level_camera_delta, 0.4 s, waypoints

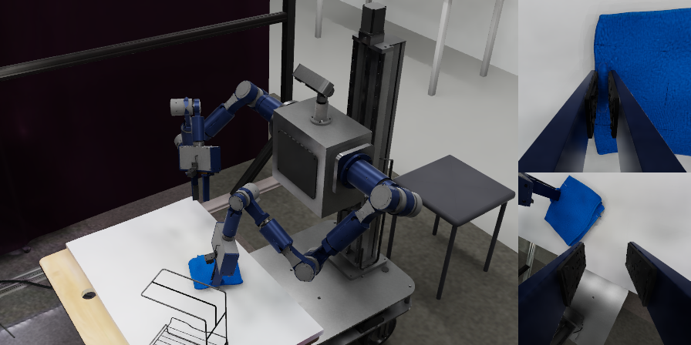R -197 1238 1665, 3 88 -47, -78 31 54, 40. L -136 1368 1403, -24 97 -5, -22 0 98, 9. Base. Head 0 48. Camera 1402, 0 56 83, 100 0 0

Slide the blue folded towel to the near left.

R500500500 L587503425500485500491 B500500500 E500500
